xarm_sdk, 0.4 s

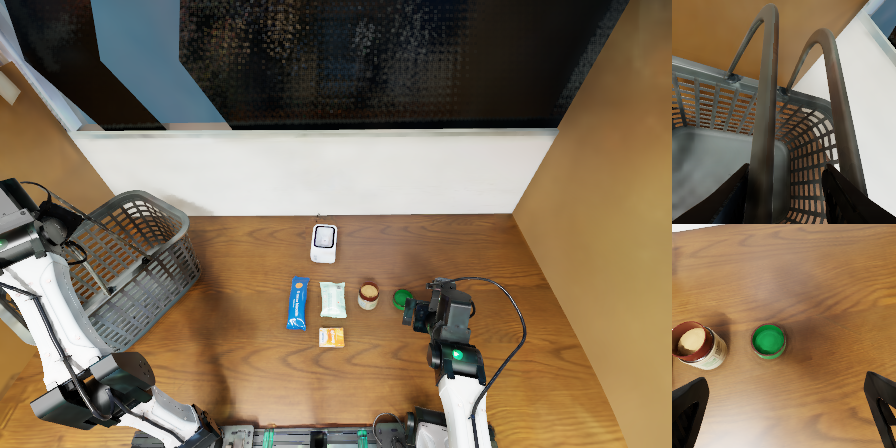R 269 -296 204, 74 -12 -67, -16 -99 0, 97. L 364 547 429, 64 55 -54, 77 -48 41, 43. Camera -49 -47 916, 64 -1 -77, -2 -100 0
right.set_servo_cartesian([269.0, -296.4, 204.1, -179.8, -48.3, -9.5])
right.set_gripper_position(845)
left.set_servo_cartesian([364.3, 546.5, 429.2, 142.6, -47.2, 87.1])
left.set_gripper_position(376)

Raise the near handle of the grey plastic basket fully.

right.set_servo_cartesian([268.9, -296.3, 204.1, -179.8, -48.2, -9.5])
right.set_gripper_position(850)
left.set_servo_cartesian([358.4, 540.9, 437.2, 142.7, -47.2, 87.1])
left.set_gripper_position(368)
